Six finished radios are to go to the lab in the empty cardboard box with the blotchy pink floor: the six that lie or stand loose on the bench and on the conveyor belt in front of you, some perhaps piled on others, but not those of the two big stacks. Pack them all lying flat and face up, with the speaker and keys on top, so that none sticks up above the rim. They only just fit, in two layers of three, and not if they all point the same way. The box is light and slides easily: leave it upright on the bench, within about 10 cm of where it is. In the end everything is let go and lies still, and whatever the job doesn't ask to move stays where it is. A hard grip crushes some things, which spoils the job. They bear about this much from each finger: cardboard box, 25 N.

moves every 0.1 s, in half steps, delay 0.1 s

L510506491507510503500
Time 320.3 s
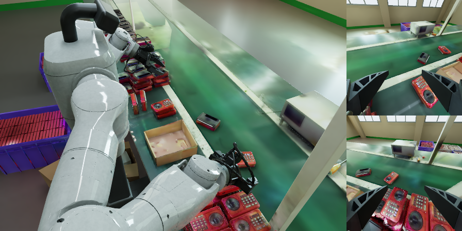C542 R555663364564556552562500422089e467589278 L488667526580560498499498400090e400653463

L519510484513520505500
L539520468523536513500e472472553
L554528457534550518500e470460579
L557534450537558521500
L559534450537558521500
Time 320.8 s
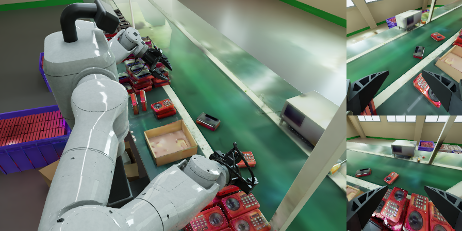C542 R555663364564556552562500422089e467589278 L498671518572569488468516407090e397648474

L562528454538558518500e519446596
L562526454538558518500e529438600
L557530456539558520500
L562526458538558518500
L561520460534554516500
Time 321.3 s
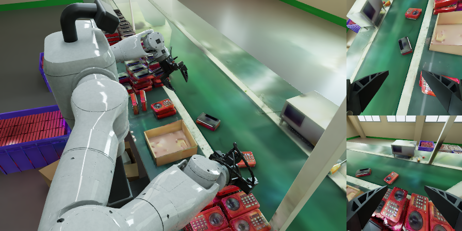C542 R555663364564556552562500422089e467589278 L513681505549585481423532445090e405636495

L559514466533548514500e587464546
L547508476524534510500e563466536
L530500490517522505500
L516498498508510501500
L507498499
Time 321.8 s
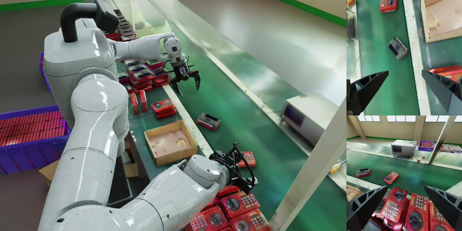C542 R555663364564556552562500422089e467589278 L523685498535593487407532480090e421630503

hold
hold
hold
Le498476516
Le495450533
L497498507e497438540
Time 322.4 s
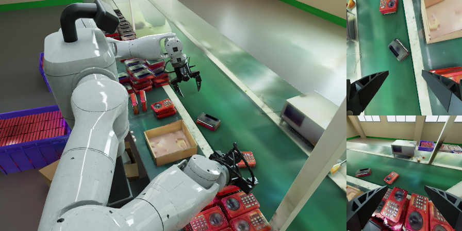C542 R555663364564556552562500422089e467589278 L524685497535593487407532481090e422628505

L498498506e500432537
L498498506e502424538
L495498511e505416536
L494500515e505410535
L490502513e509404532
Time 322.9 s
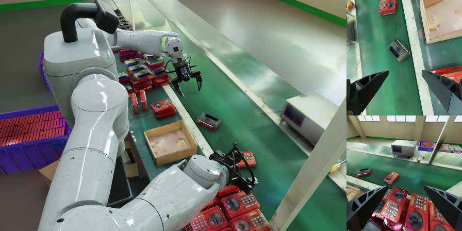C542 R555663364564556552562500422089e467589278 L524684497535593487407532483090e423615512

L491504511499494502500e515390532
L491504511e522376531
L489504517499492502500e529358529
L484506524499490502500e534342527
L482506529499488502500e540324523
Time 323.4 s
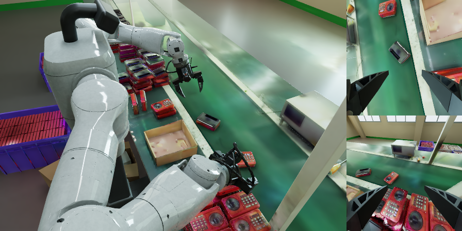C542 R555663364564556552562500422089e467589278 L526684494534593486406533486090e426608514

L479506537499486502500e549308518
L474508543499484502500e558292511
L472508549501484503500e568278504
L469508554501482503500e571272496
L469508561501480503500e565282494
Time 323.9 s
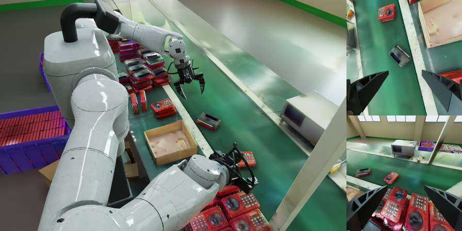C542 R555663364564556552562500422089e467589278 L527684491534593484406533489090e430601516

L467506564501478503500e561292492
L467506571501478503500e555302492
L464506578503476503500e547312491
L464504585504474502500e541322491
L462502593504472502500e534332490
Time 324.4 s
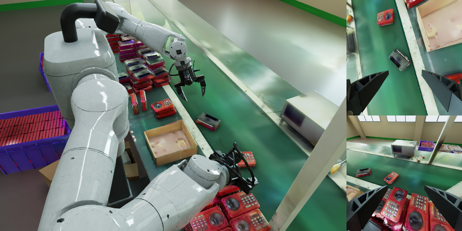C542 R555663364564556552562500422089e467589278 L528684486533592481406532492090e434595516

L461502601506470502500e526344489
L461500607506468502500e519354490
L461498612506468500500e513366490
L462498614506466500500e506378491
L464496615506466500500e499390491
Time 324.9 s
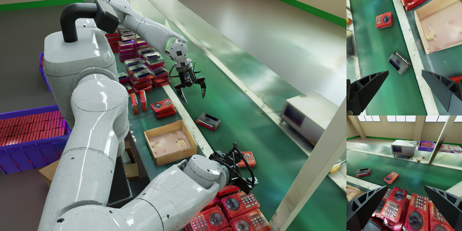C542 R555663364564556552562500422089e467589278 L528685484532592480405532494090e438588516

L465496613506466500500e494402493
L466496609506468500500e490416494
L469496604506468500500e484430496
L472496595504470500500
L475496583503472499500
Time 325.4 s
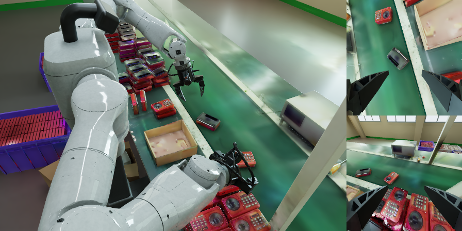C542 R555663364564556552562500422089e467589278 L526685489532593483405531492090e440580515

L477502566501474498500e481466499
L476508555498478499500e486468498
L478504554498478499500
L479504558501476498500
L479504558501476498500
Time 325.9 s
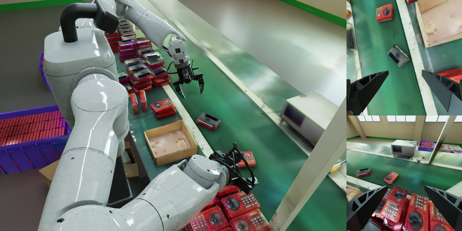C542 R555663364564556552562500422089e467589278 L526684492533593485406532489090e440576514

L476510538499486502500
L476514527498490504500
L482512518501494503500
L489508511
L492504503
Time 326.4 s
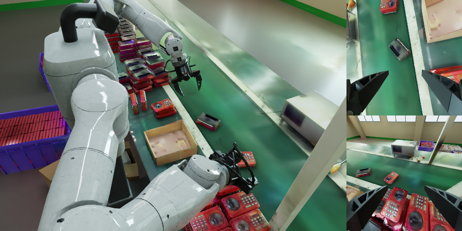C542 R555663364564556552562500422089e467589278 L524684498535593487407532482090e438575515

L495502502
L483504504501510503500
L469506502505524504500
L443506507511544505500
L424506506513562505500
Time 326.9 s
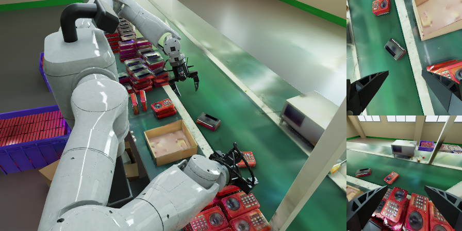C542 R555663364564556552562500422089e467589278 L519685498531594485405531496090e435574515

L416508509515566506500
L418506510516566504500
L417506507515568506500
L416506509515568506500
L423504508514562503500
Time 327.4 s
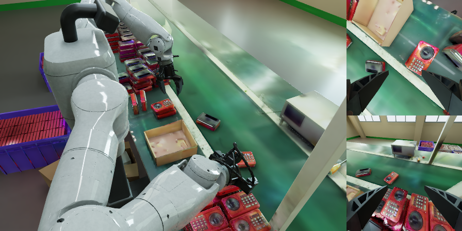C542 R555663364564556552562500422089e467589278 L496688500515598484422521558090e425573516

L431504505512556503500
L454502501507540503500
L474500500504524502500
L489500500503512499500
hold
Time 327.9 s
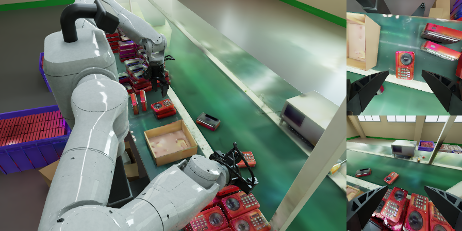C542 R555663364564556552562500422089e467589278 L483689502506599488449513585090e416575516

hold
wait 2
L504512502
L506524500
L509542504
L512554503499500502500
